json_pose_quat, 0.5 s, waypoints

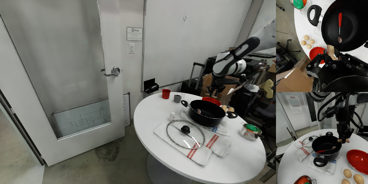R 612 -236 170, -7 -7 -100, 64 76 -9, 32. Camera 344 731 605, 71 -53 -47, -59 -81 3
{"arm": {"position": [0.612, -0.236, 0.170], "rotation": [0.021, -0.344, -0.938, 0.042], "gripper": 0.032}}

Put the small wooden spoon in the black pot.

{"arm": {"position": [0.573, -0.150, 0.107], "rotation": [0.020, -0.282, -0.957, 0.060], "gripper": 0.000}}
